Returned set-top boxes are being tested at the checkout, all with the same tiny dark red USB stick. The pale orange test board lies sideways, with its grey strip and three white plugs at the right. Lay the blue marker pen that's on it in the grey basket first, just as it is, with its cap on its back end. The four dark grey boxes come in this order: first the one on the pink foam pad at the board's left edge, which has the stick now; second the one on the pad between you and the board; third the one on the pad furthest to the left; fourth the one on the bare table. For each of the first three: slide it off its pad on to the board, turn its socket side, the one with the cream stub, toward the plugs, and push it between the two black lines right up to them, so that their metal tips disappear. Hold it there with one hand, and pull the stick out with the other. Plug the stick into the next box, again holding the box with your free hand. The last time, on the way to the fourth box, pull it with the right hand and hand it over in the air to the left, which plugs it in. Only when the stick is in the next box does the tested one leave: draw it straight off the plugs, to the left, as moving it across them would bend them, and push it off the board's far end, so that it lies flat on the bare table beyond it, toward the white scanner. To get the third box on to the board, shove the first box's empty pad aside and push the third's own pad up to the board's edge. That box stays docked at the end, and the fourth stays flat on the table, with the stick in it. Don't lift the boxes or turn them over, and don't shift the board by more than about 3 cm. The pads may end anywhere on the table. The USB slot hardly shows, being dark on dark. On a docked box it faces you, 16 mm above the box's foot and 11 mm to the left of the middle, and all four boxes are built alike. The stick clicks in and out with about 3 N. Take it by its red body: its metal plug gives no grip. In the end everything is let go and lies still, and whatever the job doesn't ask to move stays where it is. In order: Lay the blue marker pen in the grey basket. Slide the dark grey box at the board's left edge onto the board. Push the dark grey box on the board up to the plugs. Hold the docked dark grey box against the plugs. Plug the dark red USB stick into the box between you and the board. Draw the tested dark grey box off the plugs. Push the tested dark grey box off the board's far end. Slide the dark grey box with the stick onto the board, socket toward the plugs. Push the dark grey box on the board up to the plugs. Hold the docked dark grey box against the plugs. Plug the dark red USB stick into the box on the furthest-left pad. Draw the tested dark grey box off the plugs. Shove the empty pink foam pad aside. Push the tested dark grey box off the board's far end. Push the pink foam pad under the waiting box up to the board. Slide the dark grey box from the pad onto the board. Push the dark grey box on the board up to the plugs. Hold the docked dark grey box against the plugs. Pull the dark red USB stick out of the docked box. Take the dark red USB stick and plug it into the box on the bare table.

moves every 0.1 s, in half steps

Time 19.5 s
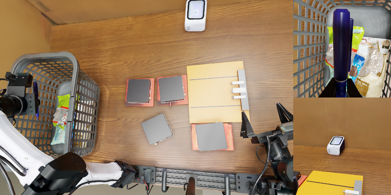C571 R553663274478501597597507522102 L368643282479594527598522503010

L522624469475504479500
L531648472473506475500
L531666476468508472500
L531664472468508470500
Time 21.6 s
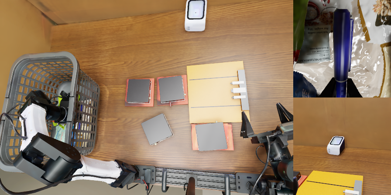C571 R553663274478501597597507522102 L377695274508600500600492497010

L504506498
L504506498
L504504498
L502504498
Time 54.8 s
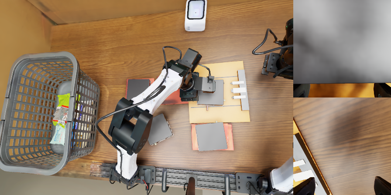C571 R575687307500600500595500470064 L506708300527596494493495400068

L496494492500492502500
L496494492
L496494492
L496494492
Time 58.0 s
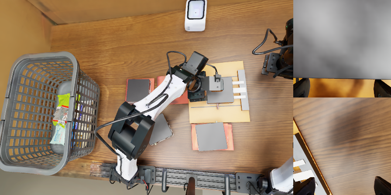C571 R575687307500600500595500470064 L515706301538593502500503400068

L511512489494504498500
L511512489496504496500
L511512489496504496500
L511512489496504498500
L511512489496504498500
L511512489496504498500
L511512489496504498500
L511512489496504498500
L511512489496504498500
L511512489496504498500
L486504497498502496500
L462496504500502494500
L464470506502502492500
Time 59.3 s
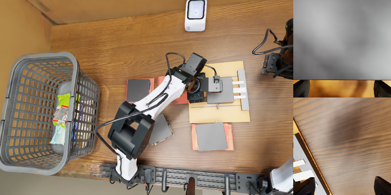C571 R575687307500600500595500470064 L515708299540592499499500400068

L471434514506502496500
R483500489502498498494 L485410525508510492500
R465500480506494498494 L498398534511518483500
R444502463512492495493 L519406551516534465483
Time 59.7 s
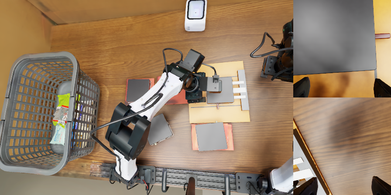C571 R573690305500600499596500471058 L515700297545589492491495400064

R428492458520490495495 L527422555516548453483
R411488449530488492490 L535430558515560443461
R401494441534488492492 L537444556513568441469
R390498434536488490489 L532470542509560449486
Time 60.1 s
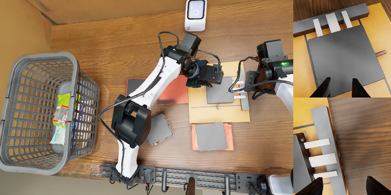C571 R557690297502599516598501482046 L523691304563574477464501407021

R386500434536488492492 L528486533510548457500
R397502437536492492491 L511508521505530476500
R407502441536494492494 L497526520499518490500
R421510448532496492500 L485540517496508500500
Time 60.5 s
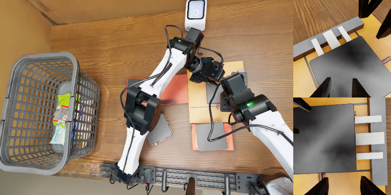C571 R536692287500594534600501495035 L528694305568564463450503414021

R430516456528494493500 L479550515496504504500
R460538470518498493500 L477534515
R485558481510502493500 L477514519
R500550496506506496500 L477498521506498504500
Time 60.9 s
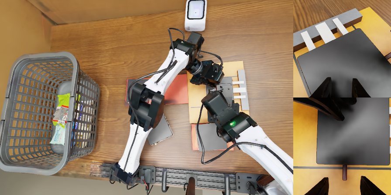C571 R527697283499590543600500500035 L528700304566562459448498414021

R500542502504504496500 L479494523508498504500
R500520504 L477496521506498504500
R502512498 L477496521506498504500
R504508494 L479498521506498504500
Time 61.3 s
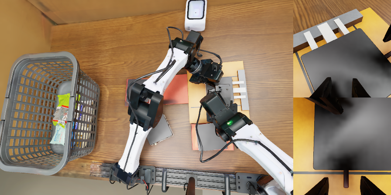C571 R527700284500590544600500500035 L527699305567563460449499414021

R504508494 L483504515506498504500
R504508494 L490504507
R504508494 L496504500
R504506496
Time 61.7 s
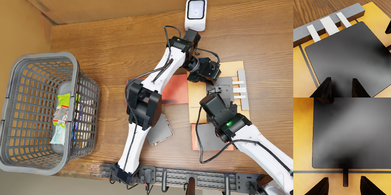C571 R527701283501590545600499499035 L525699307566564461449500414021

R504504498
hold
hold
hold
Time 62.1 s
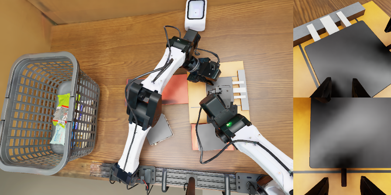C571 R527701283502589545600499499035 L525699307566565461449500414021

hold
hold
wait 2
L502496500
R502516500498502500500 L506514496500502500500
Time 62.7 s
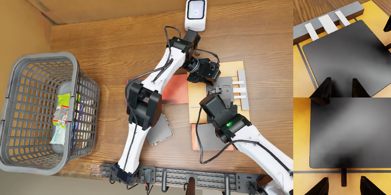C571 R527701283502589545600499499035 L525700307566565461449500414021

R506534498 L508532492502504502500
R506540498498502500494 L502540492500502506500
R504538500498502500494 L494544492497502510500
R502520504 L496536492497502510500
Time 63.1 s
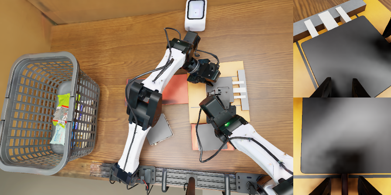C571 R527708283501589545600499498030 L525702307566565462449501414021

R504508502 L496534494497502510500
L496534494498502508500
R502500504 L498534496498502508500
R502500504 L496534494497502510500
R502500502 L496536494497502510500
R502498502 L498534496498502508500
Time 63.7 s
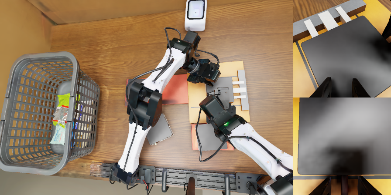C571 R527708283502589545600499498030 L525702307565565461449500414021

L498534496498500508500
L498532494498500506500
L498532494498502508500
L496532492496502508500
L498532494498500506500
L498532494498500506500
L496532492498500508500
L498532492498502508500
L496532492498502508500
R500498502500500500481 L498532494498502508500
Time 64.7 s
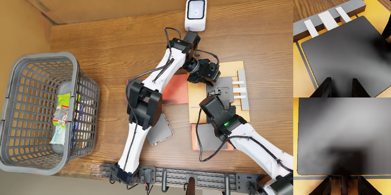C571 R527708283502589545600499498025 L525702307566565461449500414021

R500498502500500500481 L498532494498502508500
R498498502500500500491 L498532494498502508500
L498532494498502508500
L498532494498502508500
L498532494498502508500
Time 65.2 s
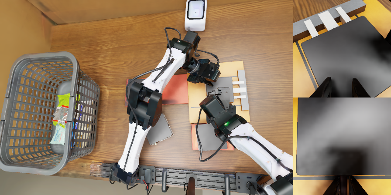C571 R528708283502589545600499498011 L525702307566565461449500414021

R498498502502500500489 L498532494498502508500
R498498502502500500489 L498532494498502508500
R500498502502500500495 L498532494498502508500
R502498502502500500495 L498532494498502508500
R502498502502500500495 L498532494498502508500
R498492492 L498532494498502508500
R493484482506500502495 L498532494498502508500
